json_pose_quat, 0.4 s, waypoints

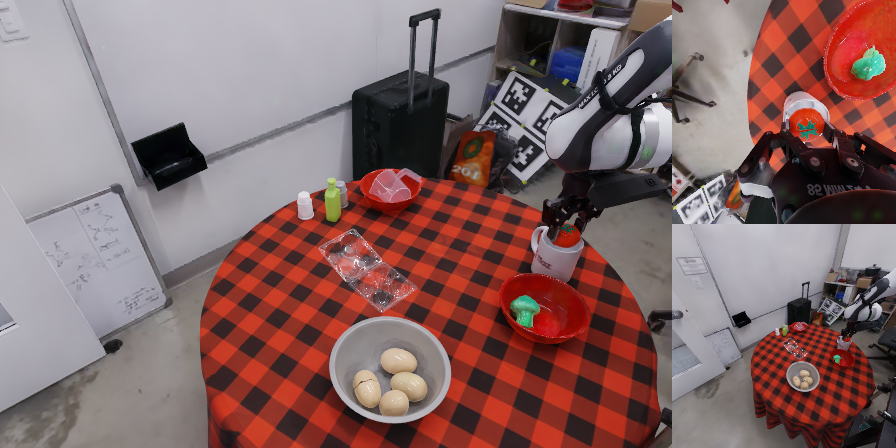R 510 -336 108, 0 1 -100, 45 89 1, 57. Camera 288 468 721, 60 -50 -63, -67 -74 -4
{"arm": {"position": [0.510, -0.336, 0.108], "rotation": [0.001, 0.230, 0.973, 0.004], "gripper": 0.057}}

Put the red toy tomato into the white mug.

{"arm": {"gripper": 0.067}}
